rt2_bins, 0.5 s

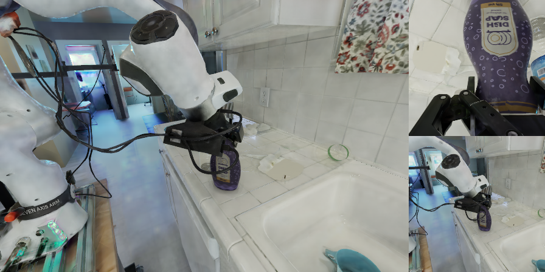R 492 -238 166, 57 29 -77, -46 89 0, 68. Camera 217 -602 376, 46 80 -38, 85 -52 -7

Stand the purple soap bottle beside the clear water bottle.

0 125 126 132 128 129 128 0
